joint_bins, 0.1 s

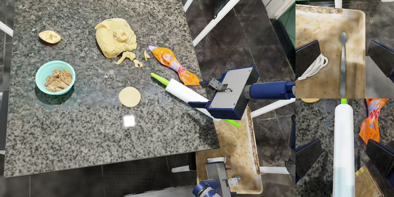R joints -49 96 76 -94 24 106 -22, 516 -69 69, 34 41 -85, 77 -64 1, 78. L joints -80 -126 147 -66 0 56 42, 220 -236 -198, -2 -70 -71, -100 4 0, 85. Camera 290 222 695, 34 -18 -92, -15 -98 13

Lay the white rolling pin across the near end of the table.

125 127 127 128 128 126 128 206 128 128 128 128 128 128 128 255
